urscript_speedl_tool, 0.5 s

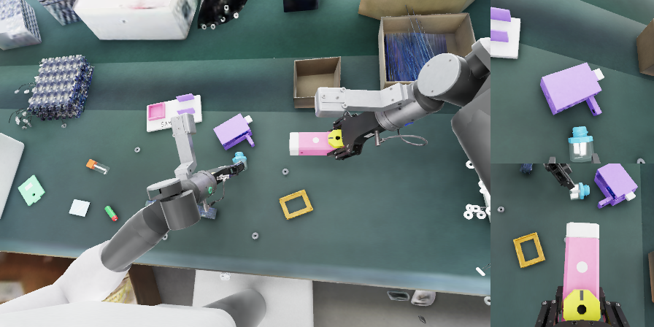R 84 602 255, -54 84 4, 6 0 100, 42. L -170 687 243, 19 84 51, 97 -25 6, 48. Camera 737, -17 92 34, 98 18 0

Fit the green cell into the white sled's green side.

speedl(in_tool([0.000, 0.000, 0.000, 0.00, 0.00, 0.00]), a=5) # right
rq_move(149) # right
speedl(in_tool([-0.004, -0.115, -0.073, -0.19, -0.17, 0.62]), a=5) # left
rq_move(79) # left
